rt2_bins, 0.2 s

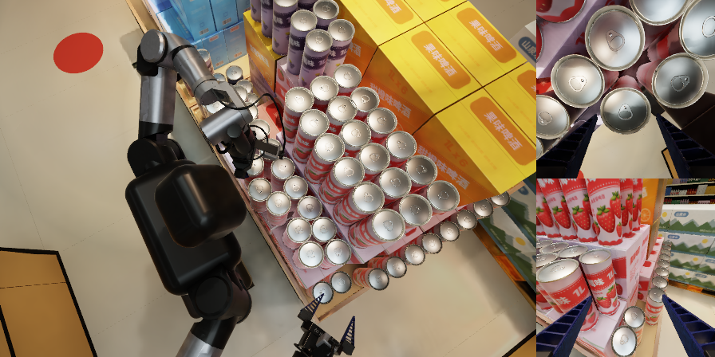R 245 -401 226, 88 40 -24, 42 -91 0, 103. L 242 112 237, 14 -14 -98, -68 -73 0, 90. Camera 132 -195 1145, 14 25 -96, 87 -50 0

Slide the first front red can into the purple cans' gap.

0 128 128 128 128 128 128 0 129 127 124 130 128 130 30
